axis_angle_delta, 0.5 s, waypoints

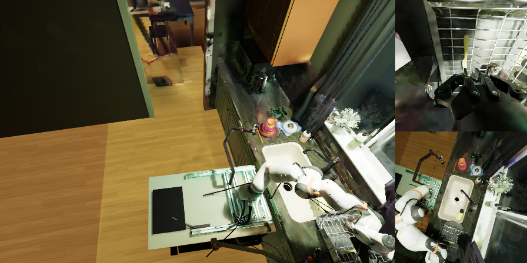R 526 -509 160, 23 2 -97, -1 100 2, 30. Camera -558 -589 1702, 7 60 -80, 99 -12 0

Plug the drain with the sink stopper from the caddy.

position: 2.0 9.6 8.0; rotation: -1.00 0.08 -0.04 2.5; gripper: 3.5
